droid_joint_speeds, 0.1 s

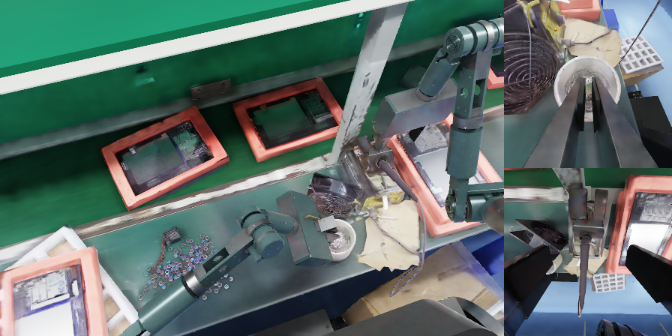R joints -57 72 99 -114 20 147 -2, 430 -409 235, 2 1 -100, 2 -100 -1, 80. L joints -107 -114 159 -79 -25 66 24, 312 -227 89, -7 -69 -72, -100 9 0, 6. Camera 63 51 950, 48 -16 -86, -31 -95 0

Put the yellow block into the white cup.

[0.00, 0.00, 0.00, 0.00, 0.00, 0.00, 0.00, 0.00, -0.09, 0.00, 0.10, 0.21, -0.09, -0.21, -0.03, 0.98]
